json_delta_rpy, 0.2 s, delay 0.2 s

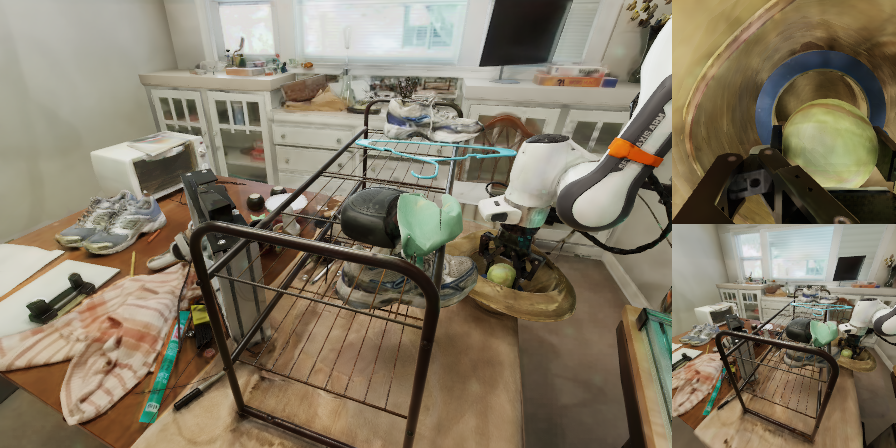R 363 -192 73, 0 1 -100, -94 35 0, 65. Camera 378 535 602, 46 -72 -52, -85 -53 -1

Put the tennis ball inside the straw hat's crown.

{"arm": {"position": {"x": -0.3, "y": 0.1, "z": 0.5}, "grip": 0.29}}
